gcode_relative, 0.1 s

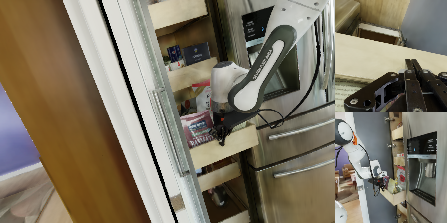R 540 78 13, 24 -3 -97, 29 96 4, 1. Camera 87 691 447, 74 -61 -29, -68 -68 -28

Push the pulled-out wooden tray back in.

G91 G1 X0.0 Y-0.1 Z-0.3 A0.0 B0.0 C0.0 S0.4
